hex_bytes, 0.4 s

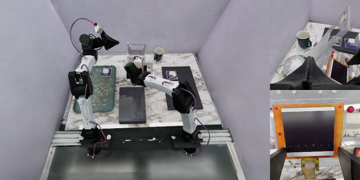R 15 714 546, 5 51 86, 100 -2 -5, 88. L -117 521 660, 95 -13 28, 28 -3 -96, 0. Camera 851, 0 87 49, 100 0 0

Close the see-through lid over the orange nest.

87E95D70A80B7657FE0007D084CA5B805801806FFF
